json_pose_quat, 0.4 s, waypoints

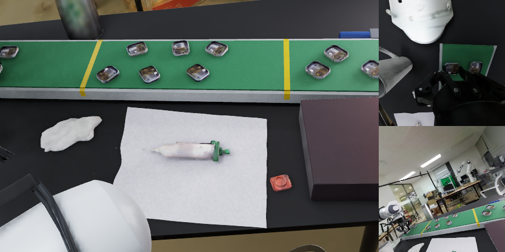R 607 405 73, 0 2 -100, 100 -1 0, 46. Camera -123 -204 748, 63 14 -76, 9 -99 -11
{"arm": {"position": [0.607, 0.405, 0.073], "rotation": [0.007, -0.711, -0.703, -0.008], "gripper": 0.046}}

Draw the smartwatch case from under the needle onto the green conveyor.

{"arm": {"position": [0.610, 0.403, 0.065], "rotation": [0.003, -0.715, -0.699, -0.002], "gripper": 0.006}}
